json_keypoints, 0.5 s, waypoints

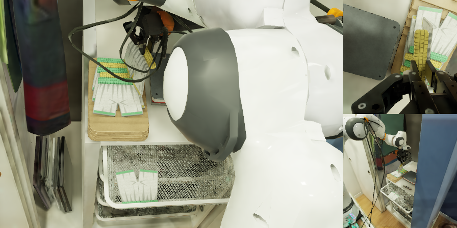R 655 43 195, -1 0 -100, -31 95 0, 17. Camera -10 184 885, 55 -22 -81, -9 -98 20
{"arm": {"points": [656.4, 43.1, 315.4, 661.2, 25.5, 195.3, 649.7, 60.7, 195.4]}}

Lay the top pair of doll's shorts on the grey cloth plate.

{"arm": {"points": [697.3, 17.6, 314.2, 692.4, 9.1, 194.2, 701.2, 27.1, 194.2]}}
